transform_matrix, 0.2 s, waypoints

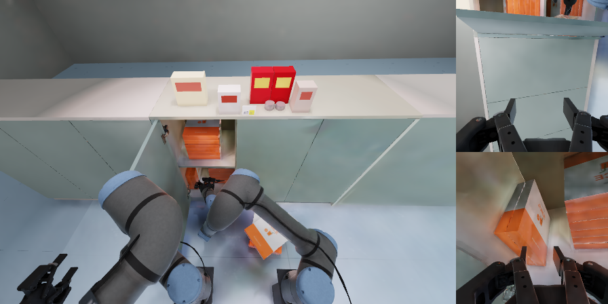R 598 286 -178, 77 38 -52, 19 -91 -38, 38. L 27 560 271, 94 5 -34, -34 -2 -94, 65. Camera -55 53 876, 67 4 -75, 3 -100 -3
right matrix: 0.613 0.185 0.768 0.598 -0.198 -0.905 0.376 0.286 0.765 -0.382 -0.518 -0.178; gripper: 0.038
left matrix: 0.058 -0.340 0.939 0.027 -0.998 -0.021 0.054 0.560 0.001 -0.940 -0.340 0.271; gripper: 0.065

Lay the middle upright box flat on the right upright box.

right matrix: 0.528 0.219 0.821 0.649 -0.383 -0.801 0.460 0.335 0.758 -0.557 -0.338 -0.178; gripper: 0.036
left matrix: 0.057 -0.338 0.939 0.027 -0.998 -0.021 0.053 0.560 0.002 -0.941 -0.339 0.271
